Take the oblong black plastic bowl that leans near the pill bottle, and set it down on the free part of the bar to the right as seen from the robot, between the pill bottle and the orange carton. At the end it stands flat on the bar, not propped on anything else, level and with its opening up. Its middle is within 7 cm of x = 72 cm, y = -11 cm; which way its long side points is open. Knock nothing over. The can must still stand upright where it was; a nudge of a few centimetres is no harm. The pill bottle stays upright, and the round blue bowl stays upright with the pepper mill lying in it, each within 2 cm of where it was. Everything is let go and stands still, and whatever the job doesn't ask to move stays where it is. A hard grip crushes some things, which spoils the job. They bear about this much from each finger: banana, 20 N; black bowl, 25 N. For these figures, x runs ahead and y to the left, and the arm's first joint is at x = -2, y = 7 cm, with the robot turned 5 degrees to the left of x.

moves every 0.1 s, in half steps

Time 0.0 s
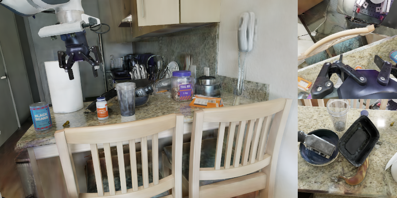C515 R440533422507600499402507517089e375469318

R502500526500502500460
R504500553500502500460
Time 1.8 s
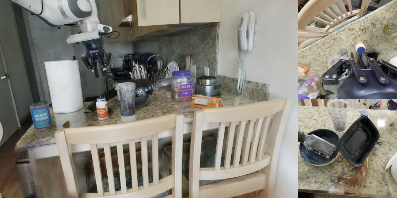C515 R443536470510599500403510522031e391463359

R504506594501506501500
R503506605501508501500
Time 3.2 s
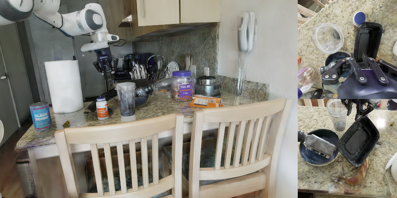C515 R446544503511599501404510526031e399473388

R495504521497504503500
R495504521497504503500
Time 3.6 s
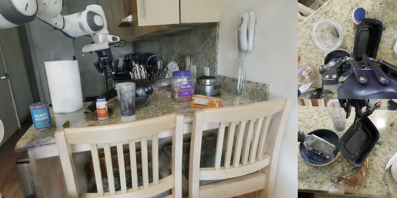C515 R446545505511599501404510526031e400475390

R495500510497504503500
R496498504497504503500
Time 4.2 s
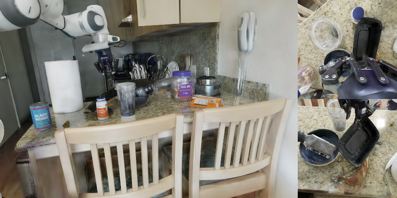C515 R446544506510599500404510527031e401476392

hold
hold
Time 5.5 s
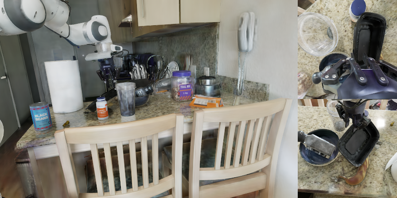C515 R446556508507600498405508530031e402479395

R506524500
R506522497
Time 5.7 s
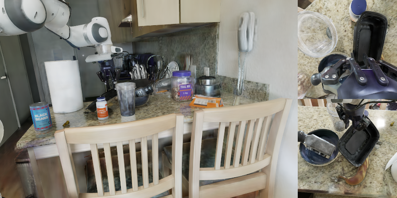C515 R446558508507600498405508530031e402479395

R506520497
R507522499
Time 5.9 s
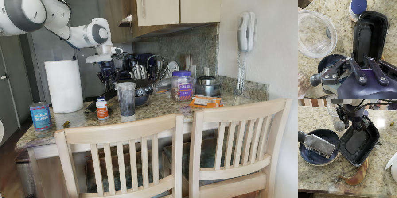C515 R446559508507600498405507530031e402479396

R507522499
R507522499
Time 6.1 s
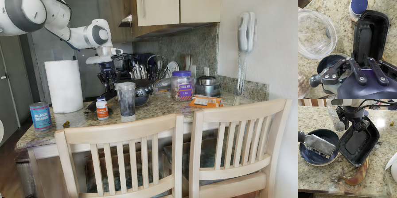C515 R447560508507600499405507530031e402479396

R507522499
R506518497
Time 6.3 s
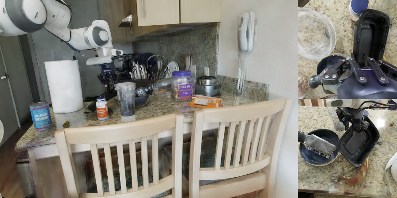C515 R447561508507600498405507530031e403479396

R506512497
R506508497
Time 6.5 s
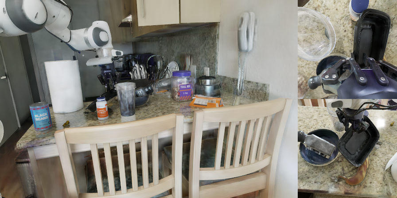C515 R447562508507600498405507530031e403479396

R506506497
R506506497
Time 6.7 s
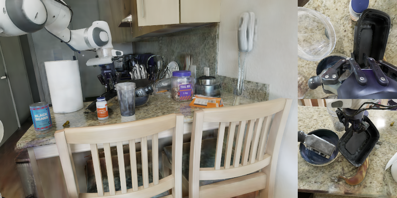C515 R447562508507600499405507530031e403479396

R506506497
R504504496
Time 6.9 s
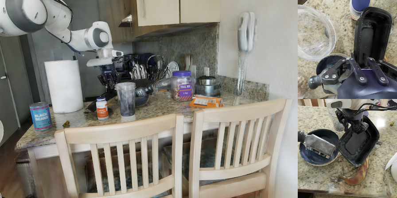C515 R447563508508600500405507530031e403479396

R502500493
R499496493
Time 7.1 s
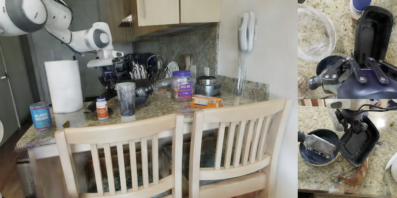C515 R448563508508600500405507530031e403479396

R497494494
R499494496
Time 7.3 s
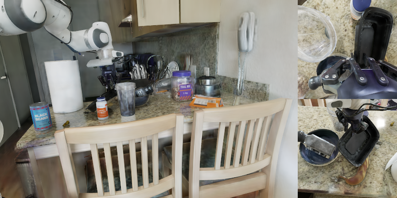C515 R447563508508600500405507530031e402479395

R499496499
hold
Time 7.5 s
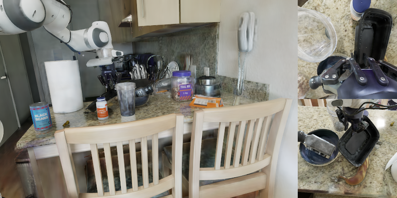C515 R447562507508600501405507530031e402478395

hold
hold
hold
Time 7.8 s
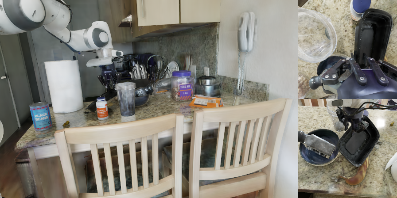C515 R447562507508600500405507530031e402478395

R501504501501500501476
R501506501501500501476
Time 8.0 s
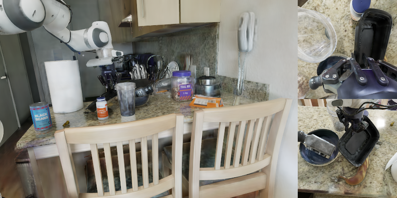C515 R447563507508600501405507530023e402478395

R501506501500500500480
R501506501500498500489
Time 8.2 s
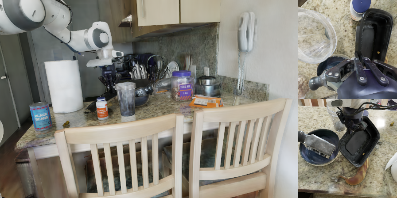C515 R447563507507600501405507530009e402478395

hold
hold
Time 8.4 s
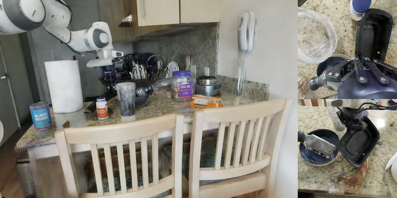C515 R447563507507600501405507530009e402478395

R500492503501498504500
R497484503504498510500
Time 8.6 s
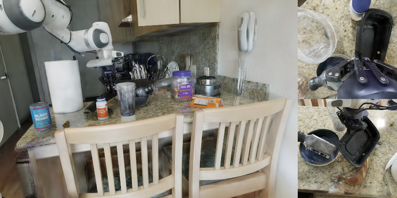C515 R447563507507600501405506531009e402478394

R497468503505498520500
R497454503507496526500
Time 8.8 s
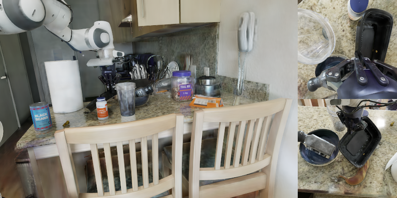C515 R446562508502600503405501531009e403478394

R500436500507494534500
R500424500507494540500
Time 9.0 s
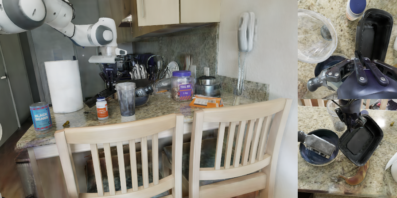C515 R446558508493600506405492531009e405478393

R500416500509492546500
R503414503510492547500
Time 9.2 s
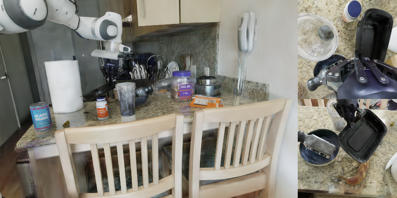C515 R446551507482598509407480531009e407478392

R508418506512492549500
R514422509512492549500
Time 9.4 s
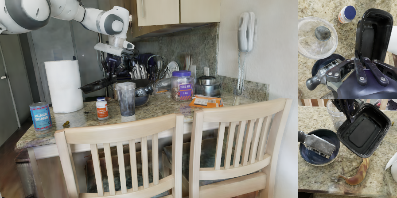C515 R446544506470595512410468530009e410479392

R519424509510490550500
R524424511510490550500
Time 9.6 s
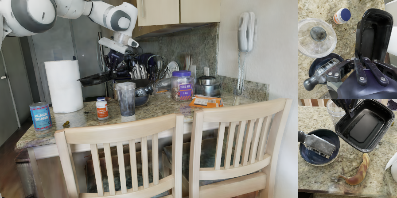C515 R447538505458590514415456528009e414481393

R521448514508492536500
R518474514505492520500
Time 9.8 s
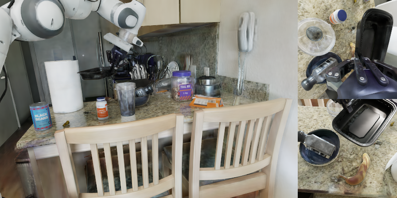C515 R449534506451585516419448526009e418484394

R509492513502492509500
R499496511500492506500
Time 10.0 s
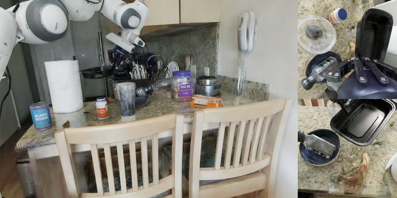C515 R450534506449585517419447526009e420486396

R498496507501494504500
R500496503500494503500
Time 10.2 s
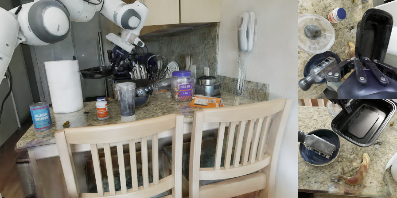C515 R449534507448584516420446525009e420487396

R504494502
R506494500
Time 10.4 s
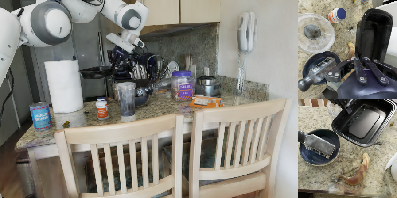C515 R449534507447584515420445524009e421488397

R506494500
R504496499
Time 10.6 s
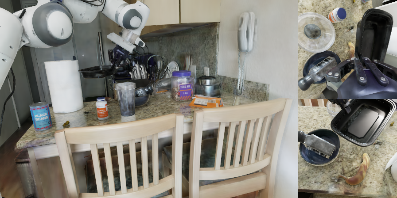C515 R450533507447584515420445523009e422489397

hold
hold
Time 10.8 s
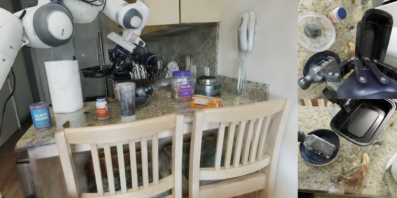C515 R450533507447583515420445523008e422489397

hold
hold
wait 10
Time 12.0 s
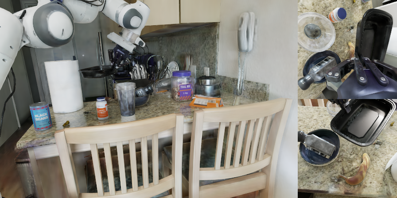C515 R450533507447584515420445523008e422489397

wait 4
R523498490500508500500
R548498481500516500500
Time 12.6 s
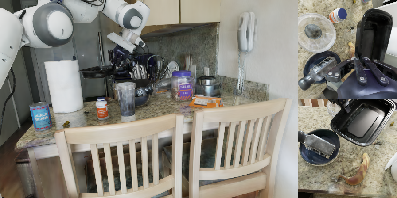C515 R451534507448584515420445524008e422489397

R575498473500524500500
R591498466501530501500
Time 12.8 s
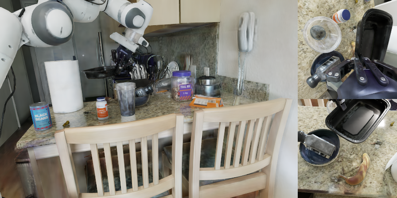C515 R456534504449584517420446527008e423488396

R587496468500532503500
R584494470501534504500
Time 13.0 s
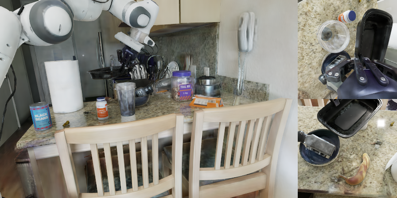C515 R464534501451585520422447533008e424487393

R579494474503534506500
R579492477503536506500
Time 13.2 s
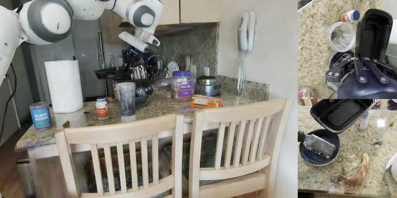C515 R471534498453585523424448538008e426487392

R556492487504528507500
R557490486504530507500
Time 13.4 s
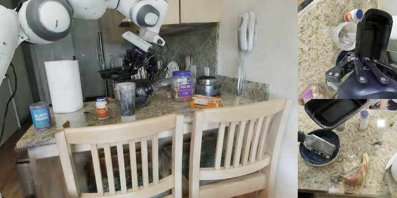C515 R476534495454585526426448542008e427486390

R563490486504532507500
R576492483503534506500
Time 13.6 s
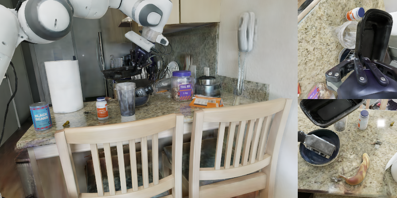C515 R481534493456585529429448547008e428486389

R559490487504528507500
R563492486504528507500
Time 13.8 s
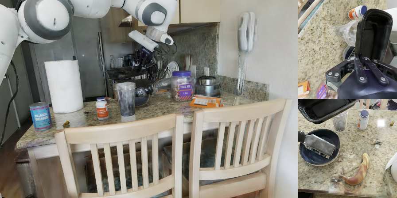C515 R486534491458585531432448551008e429486388

R570492488504530507500
R581494486504534507500
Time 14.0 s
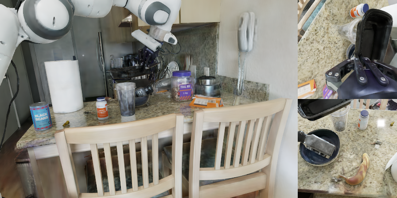C515 R491534488460585533435448555008e430486387

R564494493504528507500
R570496494504528507500
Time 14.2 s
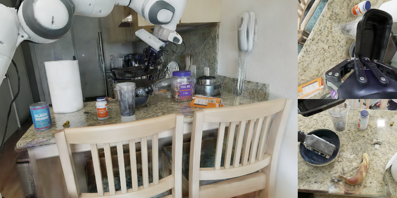C515 R496534485461585536438447559008e431486386

R577498495505530506500
R589498495505534506500
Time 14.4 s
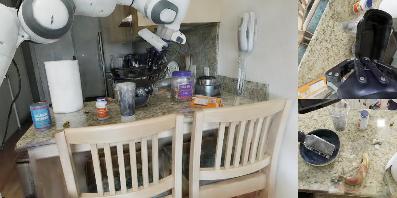C515 R501534483464585538442447562008e432486385

R574496501505528506500
R575504499505528506500
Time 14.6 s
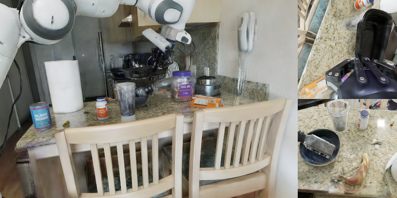C515 R507534481466585540446447566008e433487384

R581512500505530506500
R589518497504532504500
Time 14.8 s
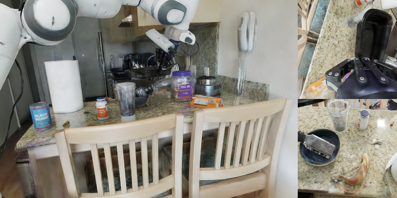C515 R512535479468585542450447569008e435488383

R572514502505526506500
R566530505505524506500
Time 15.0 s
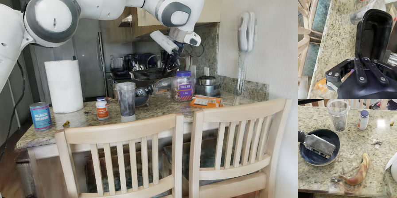C515 R517537477470585544454447571008e436489383

R563544507505522506500
R566560505504522504500
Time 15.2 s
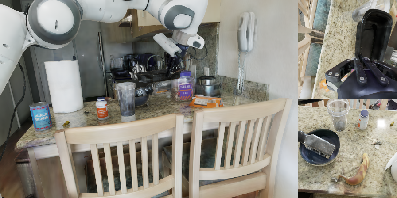C515 R521541476472585545456447573008e438490383

R551548508504516504500
R538560512505512506500
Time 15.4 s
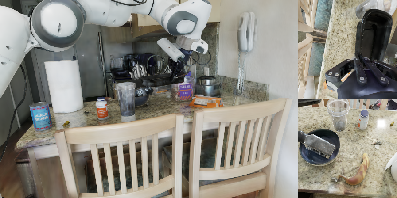C515 R524546475473585545459448575008e439492383

R528568513507510505500
R523582514507508505500
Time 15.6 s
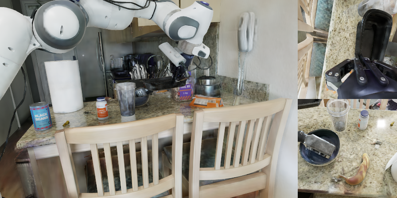C515 R526551475474585545460448575008e440493384

R519566512508504503500
R512570513507504502500
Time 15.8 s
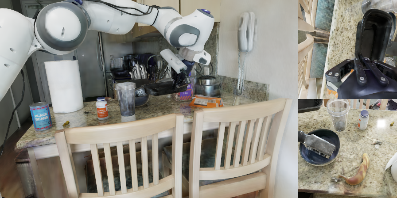C515 R527557474473585545461448576008e441494384

R509574513507504502500
R506584516507504502500
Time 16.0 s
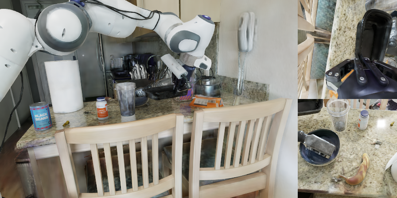C515 R528562474474585545461448576008e441495384

R503566519507502502500
R503564519507502502500
